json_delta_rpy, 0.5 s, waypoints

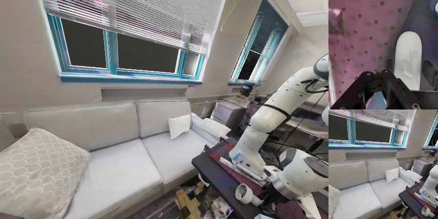R -187 179 347, 6 -10 -99, -33 94 -11, 55. Camera -106 819 946, 73 -53 -44, -53 -84 14

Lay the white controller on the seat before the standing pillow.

{"arm": {"position": {"x": 0.4, "y": -0.1, "z": -11.9}, "rotation": {"roll": -0.1, "pitch": 0.2, "yaw": -0.1}}}
